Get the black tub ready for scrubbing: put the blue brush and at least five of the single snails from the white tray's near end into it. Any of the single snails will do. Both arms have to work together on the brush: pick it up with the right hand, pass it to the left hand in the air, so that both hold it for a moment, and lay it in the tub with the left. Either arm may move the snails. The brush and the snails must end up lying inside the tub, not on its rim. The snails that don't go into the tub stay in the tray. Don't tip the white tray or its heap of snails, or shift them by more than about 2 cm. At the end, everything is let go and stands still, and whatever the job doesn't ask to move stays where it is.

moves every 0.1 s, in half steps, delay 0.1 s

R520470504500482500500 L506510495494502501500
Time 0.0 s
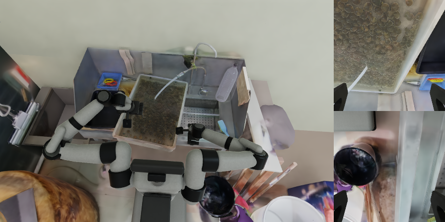C559 R547777362499600500508500600089e597686304 L456722383500596528400498505089e392685315

R540442505500464500500 L515516490487504502500
R572422511503448496492 L524524486474508502488
R581422511503436496492 L529520486470512502488e532474538
R592436510502434495489 L528510488470514504484
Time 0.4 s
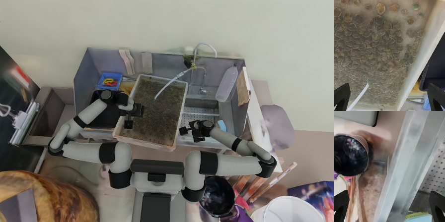C559 R557762364497600499463499593080e597675293 L459732378499600503400498509075e396685321

R597452505502436495494 L527498496475512504490
R593468503501434497492 L527500496473512504487
R596476504499432498500 L527508491471514505493
R605488504499434498500 L530508492475514504500
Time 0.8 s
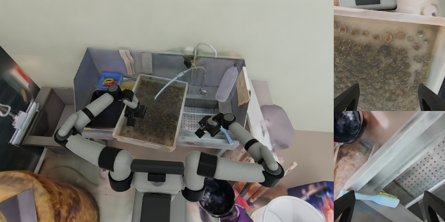C559 R573754366499600500427499568070e597671288 L463736375497598481401500514060e405678328

R606498501497434499500 L532510493475514504500
R585508500498452501500 L526510494481512503500e558470531
R563512500499470503500 L522506496492510502500
R528512497496484502500 L520494499500506500500
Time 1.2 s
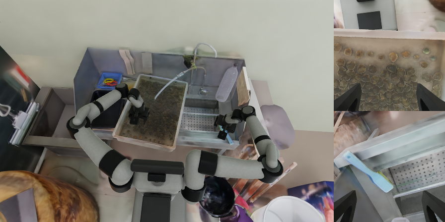C559 R592752367500600501407500538070e598672291 L467740373494594467402501520060e414673334

R508508498 L507494501
R499506498 L502492504
R498504496 L502494504
R498504496 L502494504
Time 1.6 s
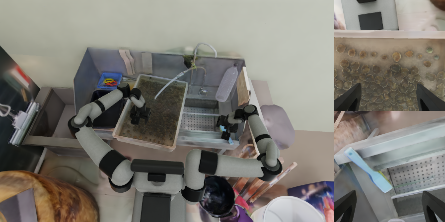C559 R593753368500600500407500536070e598674293 L467740373494594467402501521060e416672335

R498504496 L502494504
R498504496 L504496503
R499504498
hold
hold
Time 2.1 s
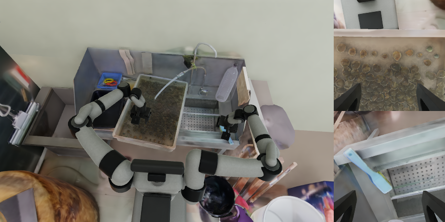C559 R593753367500600500407500536070e598674293 L468739373493594468402501521060e416673335

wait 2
L521532496498504501496
L543566492497508499500
L566606485493514499478
L574628479491518500480e554568560
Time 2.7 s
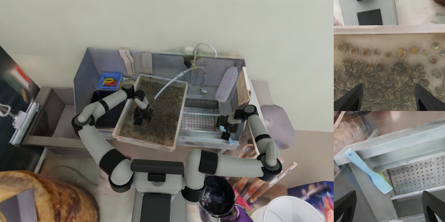C559 R593753367500600500407500536070e598674293 L474750373490594468404499527046e420678340

L572632480491518500485e564572557
L558632482492518502495
L543606488496512500500
L529582486495508498500
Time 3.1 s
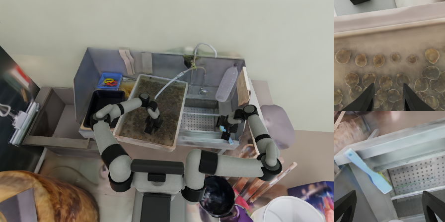C559 R593753367500600500407500536070e598674293 L486775370485593465408499538030e429691349

L515540495e520520508
L507512501e511496504
hold
hold
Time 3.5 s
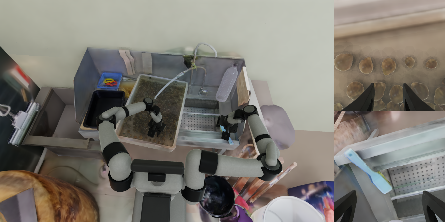C559 R593753367500600500407500536070e598674293 L488779370486592464407501538030e433696351

hold
hold
hold
L496522491
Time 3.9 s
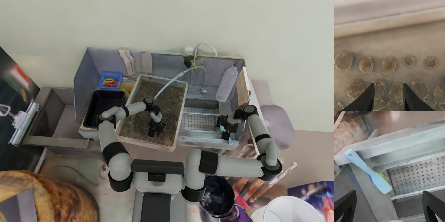C559 R593753367500600500407500536070e598674293 L487780370486593465408500538030e432698351

L492542484
L494550479
L497550477
L495538485
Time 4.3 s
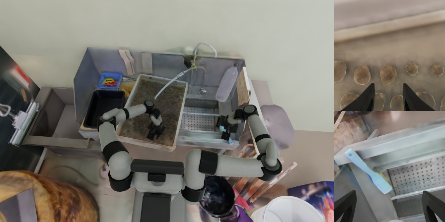C559 R593753367500600500407500536070e598674293 L487788367485593465409500541030e432701351

L496528488
L497516495
L498510496
L499506498500496500470
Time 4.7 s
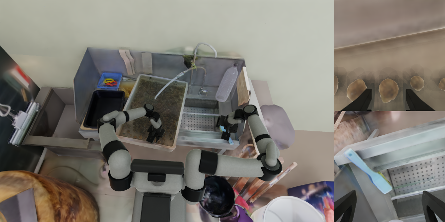C559 R593753367500600500407500536070e598674293 L486791365485592465409501540030e431704351

L500504500500496500470
L498502501500498500479
L500502500500498500479
L498502501500498500479
hold
L497504499
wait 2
L491468504
L483432511
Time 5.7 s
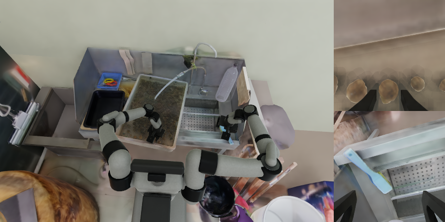C559 R593753367500600500407500536070e598674293 L485789365486592463408501538021e429699350

L463394525503500501490
L453374541506500499490
L427390554513490500490
L408414562518482500490
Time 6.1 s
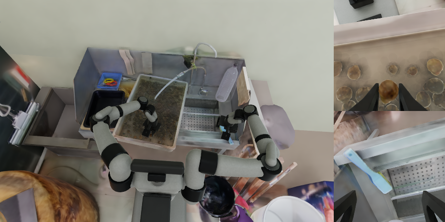C559 R593753367500600500407500536070e598674293 L477770371487593467406500535021e424689346

L392446570522474500490
L391468572524470499490
L386484572526466498490
L388494571528466497490
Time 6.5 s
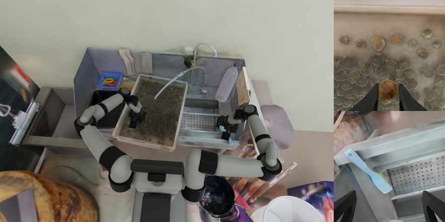C559 R593753367500600500407500536070e598674293 L451763388494598484401496512021e413682337

L384502567526464498490
L387500565525464496490
L387496570525464496490
L384498571524466499490
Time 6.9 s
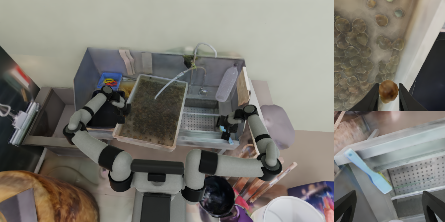C559 R593753367500600500407500536070e598674293 L428763403497600502401497486021e406685332

L390518566521472498490
L398534564519476497490
L413572550510484497490
L432598543504492498490
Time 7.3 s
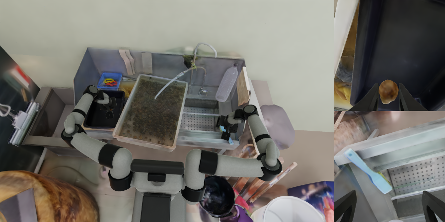C559 R593753367500600500407500536070e598674293 L405769415494599515405499469021e405692333

L477616525e529602546
L497620513495504494490e536600540
L509596504495504494490
L513572500496504496490
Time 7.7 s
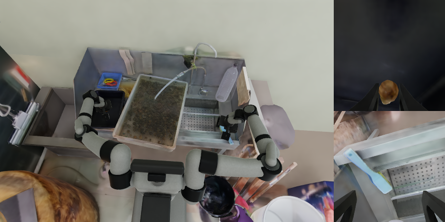C559 R593753367500600500407500536070e598674293 L397791419494599514405498468021e409707340

L518532504498504496514
L517506507500502496511
L514494506500500496509
L512492505
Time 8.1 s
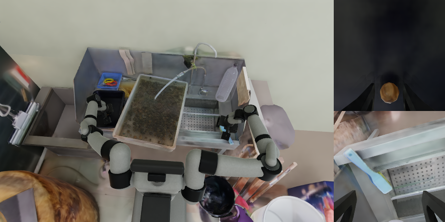C559 R593753367500600500407500536070e598674293 L398796418495599513405499469031e413712342

L511492504
L512492505
L512492505
L507492505
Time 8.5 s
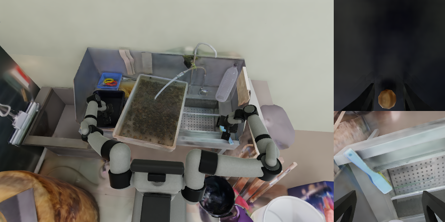C559 R593753367500600500407500536070e598674293 L399796419496599512405500470031e413712342

L504494503
L501496502
hold
L509462496
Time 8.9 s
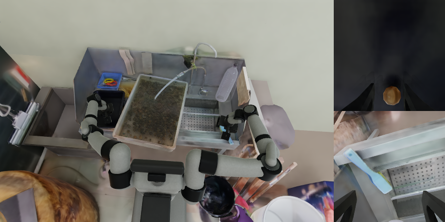C559 R593753367500600500407500536070e598674293 L401795418497599512405501469031e411709341

L518426491
L522384487499502503500
L520364481497500504500
L553378467492504502500
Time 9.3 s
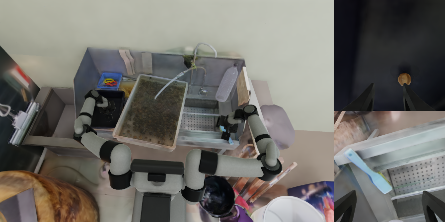C559 R593753367500600500407500536070e598674293 L410774414499600508404501472031e407698337

L577404453487506500500
L598444440481506498500
L609470437479506497500
L615492431476508496500e504486496
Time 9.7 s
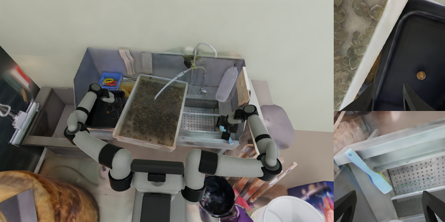C559 R593753367500600500407500536070e598674293 L431763402501600494403499477031e406687333

L616498433476508496500e506498504
L621502429475508495500
L620508422471510496500
L627502428475510495500
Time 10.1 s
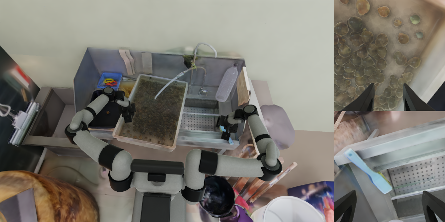C559 R593753367500600500407500536070e598674293 L452764389504597477402499481031e409686335

L628496434479510495500
L624510429480508496500
L623522428483506497500
L612548433490504498500
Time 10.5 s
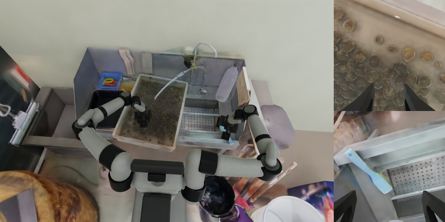C559 R593753367500600500407500536070e598674293 L477765376505593464401500486031e415688340

L599570439e540534531
L565574456e533536526
L541566466
L521534488
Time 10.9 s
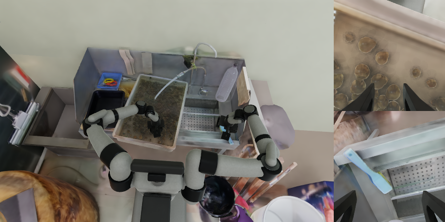C559 R593753367500600500407500536070e598674293 L492777368505593463401501488031e420692344

L508514494
L498508496
L499508498
L499508498
L498508496
L500506496
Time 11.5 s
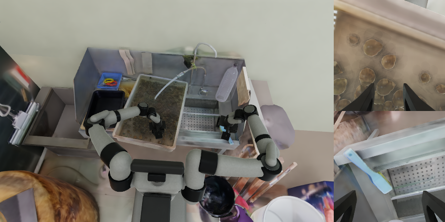C559 R593753367500600500407500536070e598674293 L493778368506593463401501487031e421694345

L498504496
hold
L502522490
L504544480
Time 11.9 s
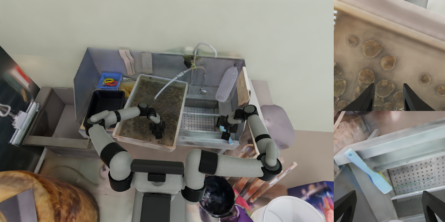C559 R593753367500600500407500536070e598674293 L493781367506593464401501487031e421696345

L505554470
L506550472
L505534484
L503526487
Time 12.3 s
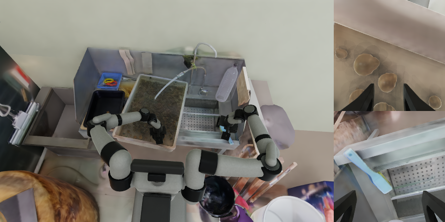C559 R593753367500600500407500536070e598674293 L493789362505593463401501487031e422700345

L502514495
L501508497
L500504500500500500469
L500502500500500500469
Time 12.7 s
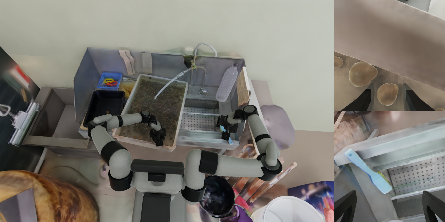C559 R593753367500600500407500536070e598674293 L494791361506593463401501487021e422701346

L500502500500500500480
L500502500500500500480
L500502500500500500480
hold
L491468504
L483434511
L462394523
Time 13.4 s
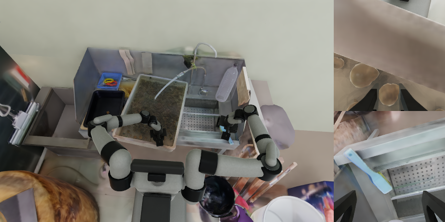C559 R593753367500600500407500536070e598674293 L492785361506592461401501487021e419696344

L446374540
L424388558513498503490
L406412562517498503490
L387448565518498504490
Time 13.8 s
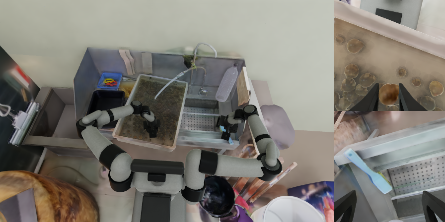C559 R593753367500600500407500536070e598674293 L477767371505594467401501487021e413686338

L382470572520498504490
L378486574522496504490
L382488572523496502490
L381490571523498502490e470508475
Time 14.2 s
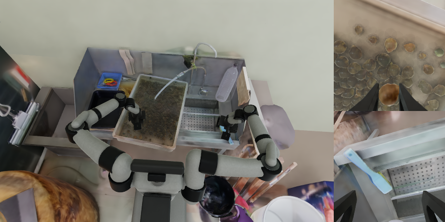C559 R593753367500600500407500536070e598674293 L453763386503599484401500486021e407683332

L379496567521496503490e471516478
L381502562520496504490
L379504562520496504490
L386514563517498503490
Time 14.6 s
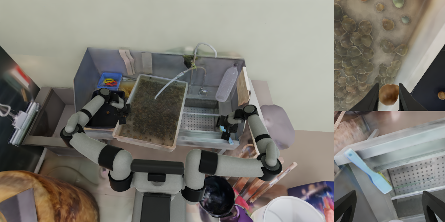C559 R593753367500600500407500536070e598674293 L432764399501600498401500484021e404686330

L389530560514498502490
L407570546507498501490
L435600535
L465616520496502496490
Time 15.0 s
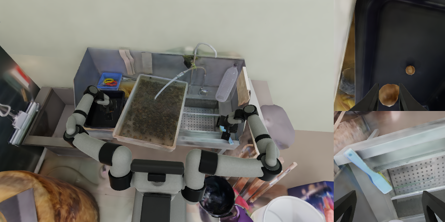C559 R593753367500600500407500536070e598674293 L408777412497600506402499482021e405699335

L483616511496502496490
L496590506
L503562505
L506528504501502497514
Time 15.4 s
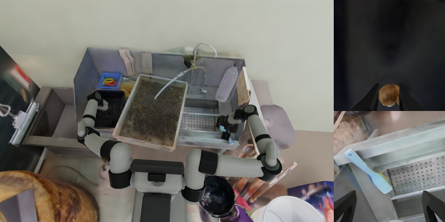C559 R593753367500600500407500536070e598674293 L405794412498600504401499483021e410712339

L506506504501500497514
L505494506501500497512
L499488507e502486504
L502488508e499486503
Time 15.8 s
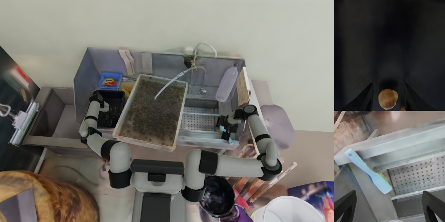C559 R593753367500600500407500536070e598674293 L406797411500600503401500483033e411715340

L499488507
L499486512
L497488508
L500492504
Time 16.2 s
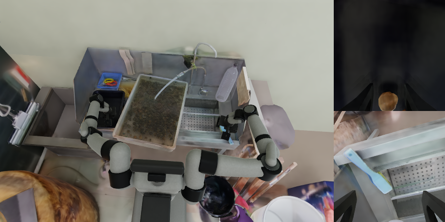C559 R593753367500600500407500536070e598674293 L406796412500600503401500483033e411714341

hold
hold
L505466497
L511430495
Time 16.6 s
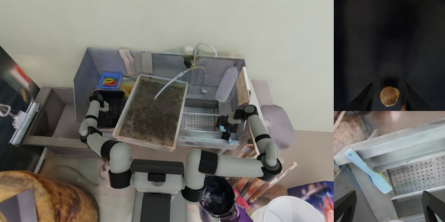C559 R593753367500600500407500536070e598674293 L409792412502600503401502484033e410709340

L513390489497506504500
L513370482491510504500
L545382464484516504500
L568402453479520504500
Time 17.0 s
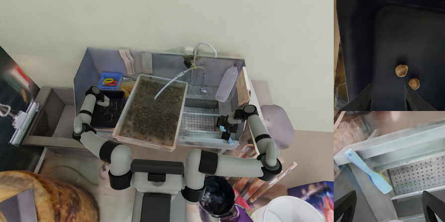C559 R593753367500600500407500536070e598674293 L417770406500600495400500492033e410695339

L586438439474524502500
L597464438474526502500
L615484434473528500500
L616490433472528503500
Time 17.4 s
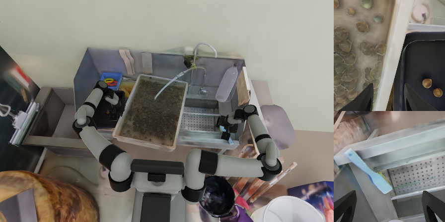C559 R593753367500600500407500536070e598674293 L434765394498597477400500507033e417684341

L611504436477524503500
L614512441482522500500
L595546444487514500500
L580572449494508501500
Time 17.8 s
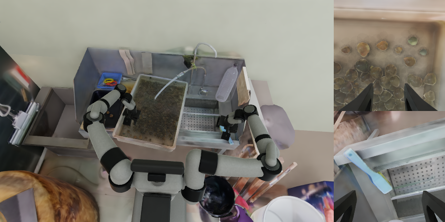C559 R593753367500600500407500536070e598674293 L458769381493593465402501521033e425682345

L548574462
L522570469494502501500
L505538488
L502514495
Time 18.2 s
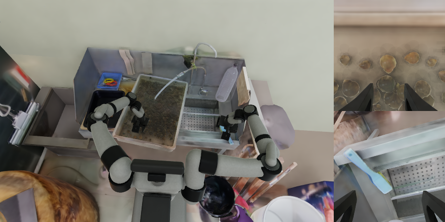C559 R593753367500600500407500536070e598674293 L463780376492592462402501522033e427686346

L499504498
L500504500
hold
L496524493
